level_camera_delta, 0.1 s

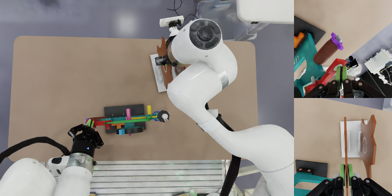R 129 763 199, -6 100 8, 97 4 23, 5. L -166 805 -32, 0 76 65, -80 -39 46, 0. Camera 1020, 6 99 8, 100 -6 0

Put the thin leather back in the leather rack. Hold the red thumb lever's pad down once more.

R501506502501501499495 L500500500
